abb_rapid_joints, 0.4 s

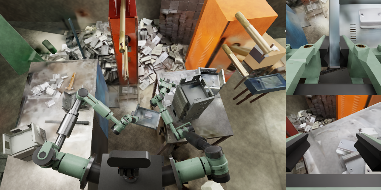R joints -56 100 83 -66 138 -58 -117, 776 -269 102, 81 -29 -51, -38 -92 -8, 71. L joints -1 87 17 -109 -52 75 -118, 411 27 85, 44 -12 -89, -26 -97 0, 12. Camera -104 -48 1385, 49 1 -87, 3 -100 1
T_ROB_R: MoveAbsJ [-56.0,100.2,82.7,-66.3,138.2,-58.0,-116.7], vmax, fine, tool0;
T_ROB_R: g_MoveTo 71.1;
T_ROB_L: MoveAbsJ [-1.2,87.4,17.4,-108.8,-52.5,74.7,-117.5], vmax, fine, tool0;
T_ROB_L: g_MoveTo 12.2;

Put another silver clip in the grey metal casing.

T_ROB_R: MoveAbsJ [-55.5,100.0,83.8,-64.9,137.3,-57.5,-116.1], vmax, fine, tool0;
T_ROB_R: g_MoveTo 72.4;
T_ROB_L: g_MoveTo 0.0;
